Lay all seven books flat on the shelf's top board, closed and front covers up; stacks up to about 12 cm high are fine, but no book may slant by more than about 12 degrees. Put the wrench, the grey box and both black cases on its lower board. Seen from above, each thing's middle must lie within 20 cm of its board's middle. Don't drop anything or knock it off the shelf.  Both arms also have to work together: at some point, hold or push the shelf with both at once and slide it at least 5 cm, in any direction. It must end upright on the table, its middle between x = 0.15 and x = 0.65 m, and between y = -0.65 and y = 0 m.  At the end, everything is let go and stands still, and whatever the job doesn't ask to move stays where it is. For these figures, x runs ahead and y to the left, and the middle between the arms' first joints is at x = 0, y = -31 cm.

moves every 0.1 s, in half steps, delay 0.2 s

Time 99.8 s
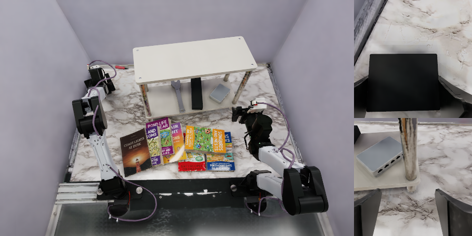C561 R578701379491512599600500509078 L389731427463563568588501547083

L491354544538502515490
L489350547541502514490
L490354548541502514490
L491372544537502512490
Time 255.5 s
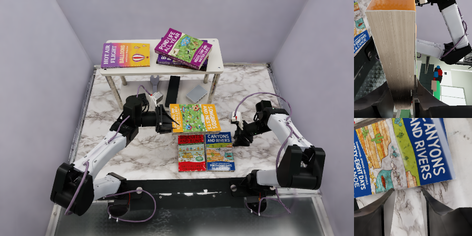C561 R566717339432573502523519595034 L503674337598517514518402496021

R500498481475516510488 L501396491516480489490
R500496481472518511488 L500394493514478490490
R500498481469520511491 L498386492515474488490
R499496483475516510500 L496398495515478488490
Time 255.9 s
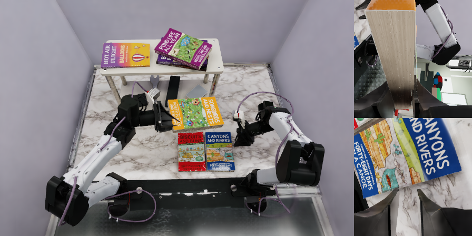C561 R568718338430572501532530590022 L503662335597514521515401494021

R496496483475516510490 L493392500516474486490
R496496483475518510490 L493388507513470487490
R499498483469520511493 L492380512511466486490
R498498485475518510500 L492392509514472485490
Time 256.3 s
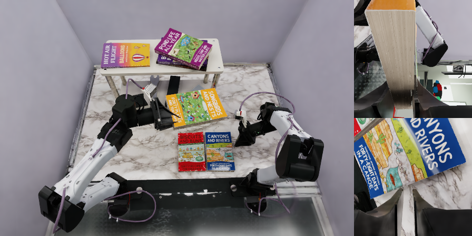C561 R569719337428570499538540583011 L503651334595510530513401492021

R497498482472518511494 L490390520514468485490
R496498483472518511495 L488390533512462484490
R497500482469522511500 L490382541510458485490
R498502480465524513500 L493382560508454484490
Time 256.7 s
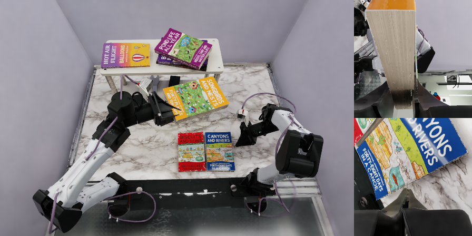C561 R570720336426568499544549575001 L504641336591507540511401492021

R498502480464524512500 L494394577505452484490
R497502479465524513500 L495410582501452487490
R496504476463522514500 L492424590499452487490
R496502476463524514500 L491426592501452487490
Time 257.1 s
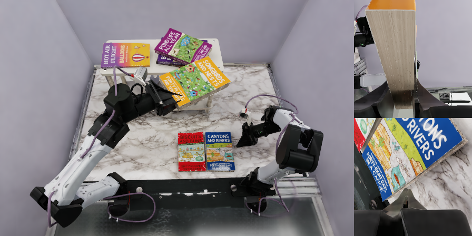C561 R572721336424565499550560562000 L504628343584503555508401492021

R494504475463522514500 L490424591502454485490
R494504475463522514500 L488426594505454484490
R493502474463522514500 L488428594505454484490
R494502472461524516500 L485430595505454484490
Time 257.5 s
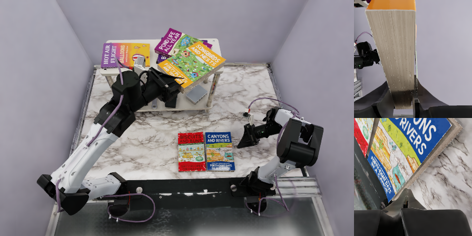C561 R573723335421562499554570547000 L506624356572506569509400499021

R494504472459526516500 L484438596504454486490
R492504471459526516500 L481446597504456486490
R492504471460522515500 L480452584506460487490
R492502471459524516500 L483466575502466489490
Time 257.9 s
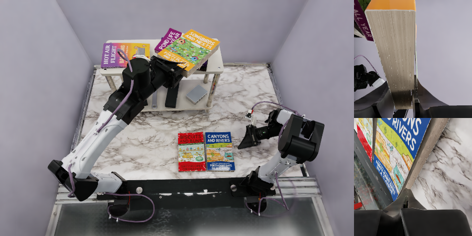C561 R574725335419558500556577530000 L507622371559509580508400505021

R494502475459526516500 L483472567501470491490
R493500474461524516500 L481468552503476492490
R489496476473516513500 L480470542504480493490
R487494480482508510500 L482472531503484495490
